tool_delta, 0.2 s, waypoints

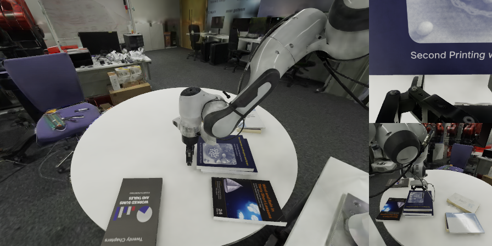R 10 553 469, -1 100 0, -10 0 -100, 87. Camera 562, -2 60 80, 100 3 0

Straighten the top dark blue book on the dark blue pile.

R504499501500501500499
